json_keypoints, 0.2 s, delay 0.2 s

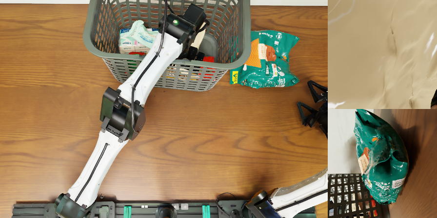R 354 -452 78, 88 39 -26, -24 -11 -96, 107. L 466 -42 92, 20 -7 -98, -37 -93 -1, 101. Camera 19 32 902, 33 -3 -94, -1 -100 3
{"right": {"points": [248.7, -499.0, 109.6, 369.4, -444.4, 139.1, 339.3, -458.8, 16.9]}, "left": {"points": [442.9, -34.1, 209.4, 444.2, -98.5, 91.5, 488.6, 13.9, 92.6]}}

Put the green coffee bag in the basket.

{"right": {"points": [293.7, -479.4, 93.1, 413.2, -421.6, 122.0, 381.0, -434.0, -0.6]}, "left": {"points": [444.2, -28.0, 224.3, 442.4, -105.9, 112.9, 489.3, 12.5, 102.6]}}
